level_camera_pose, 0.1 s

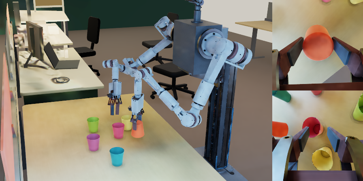R -131 815 1828, 0 87 -50, -67 37 65, 42. L 6 822 1668, -1 99 14, 41 -12 90, 61. Camera 954, 0 34 94, 100 0 0
R467704707500587450433537565042 L501706667499599514541488590061

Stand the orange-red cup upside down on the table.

R466705705497595469427519565043 L504713666500600501542499591050
